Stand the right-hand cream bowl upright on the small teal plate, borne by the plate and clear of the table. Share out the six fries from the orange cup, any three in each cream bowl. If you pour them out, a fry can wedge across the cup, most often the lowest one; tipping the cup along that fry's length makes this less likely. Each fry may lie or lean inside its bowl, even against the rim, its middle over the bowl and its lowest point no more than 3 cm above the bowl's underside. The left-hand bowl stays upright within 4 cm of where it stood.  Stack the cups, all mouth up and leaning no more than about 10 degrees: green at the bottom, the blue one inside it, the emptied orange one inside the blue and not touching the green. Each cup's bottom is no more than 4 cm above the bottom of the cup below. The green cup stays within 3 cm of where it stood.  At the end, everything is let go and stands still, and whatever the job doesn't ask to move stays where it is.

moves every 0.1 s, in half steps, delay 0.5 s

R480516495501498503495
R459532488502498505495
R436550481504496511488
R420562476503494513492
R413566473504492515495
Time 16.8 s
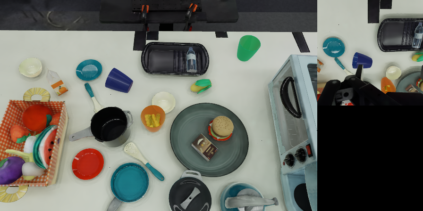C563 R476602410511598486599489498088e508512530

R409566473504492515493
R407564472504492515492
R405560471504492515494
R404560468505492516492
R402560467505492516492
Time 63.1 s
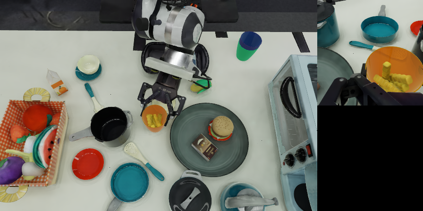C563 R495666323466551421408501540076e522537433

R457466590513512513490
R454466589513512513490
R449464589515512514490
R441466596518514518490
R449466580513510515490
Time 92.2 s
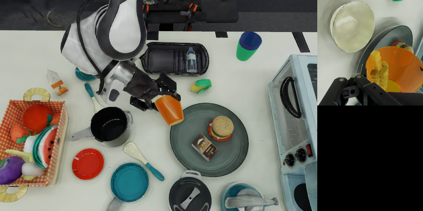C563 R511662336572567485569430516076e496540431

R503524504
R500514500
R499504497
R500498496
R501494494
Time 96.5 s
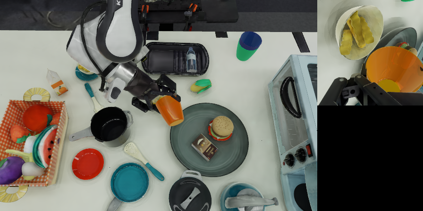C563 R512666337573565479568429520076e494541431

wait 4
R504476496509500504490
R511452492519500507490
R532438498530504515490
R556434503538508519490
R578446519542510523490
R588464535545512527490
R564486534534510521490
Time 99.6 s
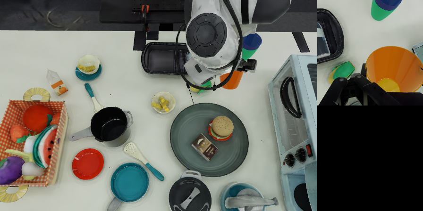C563 R557645361540581543590475463076e521532437

R564496520539490506490
R547502510530492503490
R541504507526492502490
R537502507524492501490
R538498508522494500490
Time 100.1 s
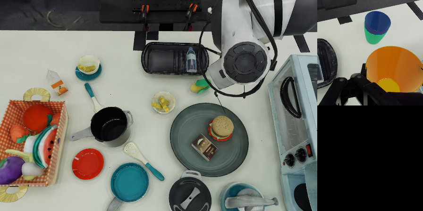C563 R569642368535571561591488461076e525541431

R538498508521494499490
R535498506519494498490
R533498505517496497490
R530500506517496497490
R532500507517496497490
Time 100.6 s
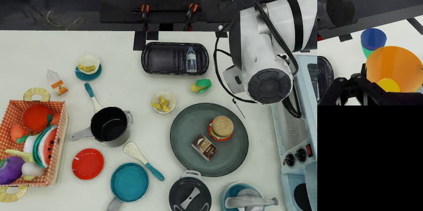C563 R577641371531561573593497463076e528550426

R530500508517496497490
R526502506513496497490
R521504504511496496490
R516502504508498497490
R514502503508498497490
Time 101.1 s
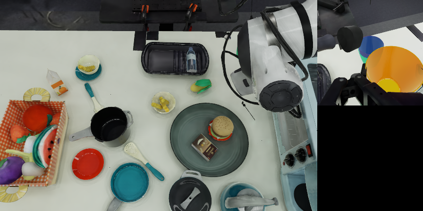C563 R581640373529556578594500465076e529556423

R513500504508498497490
R513502504508498497490
R511504501505498498490
R506504496
R504500493
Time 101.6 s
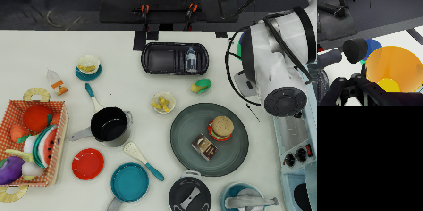C563 R582640373529553579594501466076e530560422

R499496493
R498494495
R497494496
hold
hold
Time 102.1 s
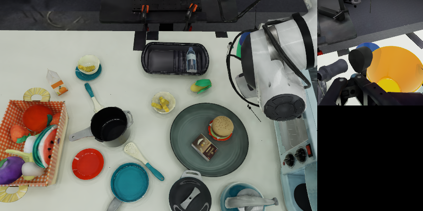C563 R584641374529550582594501466076e531564421

R500500504
R500500504
R500500504
R500500504
R500500504
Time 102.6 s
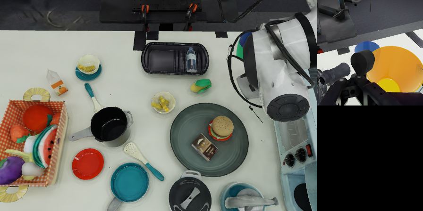C563 R584640373528551581594501467076e531565421

R500500504
hold
hold
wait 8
R501504498
R501504498
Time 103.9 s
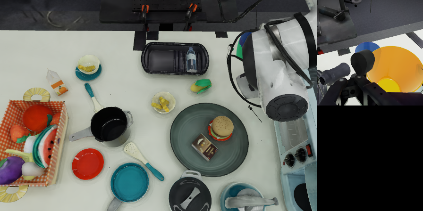C563 R584640374528550582594501467076e531564421

hold
hold
hold
hold
R494498517
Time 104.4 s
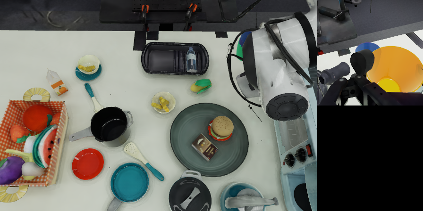C563 R584640374528550582594501466076e531564421

R485496535
R478496563499498497490
R473494587
R472494578
R476496589497498496490
R481502596
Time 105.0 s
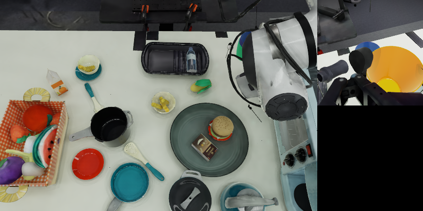C563 R584640374529550581594501466076e531562422

R485504580
R496508585
R506512588
R507510571
R512518571
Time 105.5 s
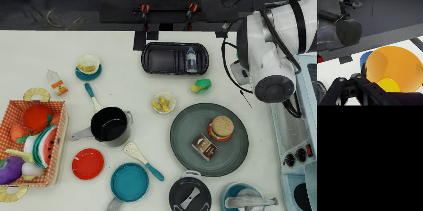C563 R583640385531549582594500465076e530549427

R517524569
R514542552
R511552537
R507540517
R505538503
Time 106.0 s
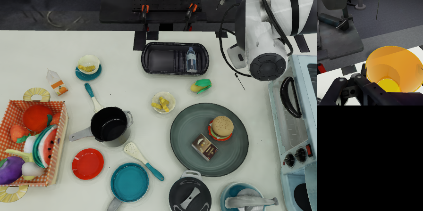C563 R583643400529550582594501466076e531539434

R505538494
R508540488
R510538489
R510536489
R511532487
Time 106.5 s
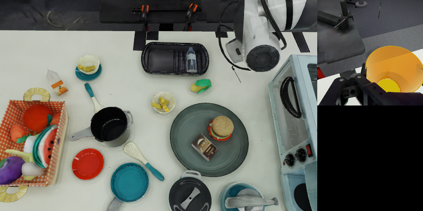C563 R584650409529550581594501466076e532536437

R511530487
R512526486
R512524486
R512524484
R512520484
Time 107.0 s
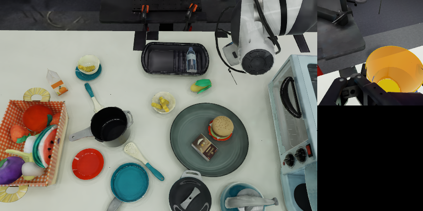C563 R584655410529551581594501465076e533538435

R512516484
R512512484
R513510482
R512508484500498496514
R508506488501498498512
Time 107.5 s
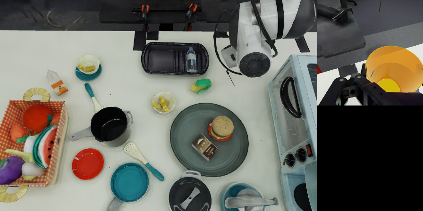C563 R583658410529551581594501465076e533539434

R505504494501498498512
R501498498503498499506
R497496501
R496492503
R496492504
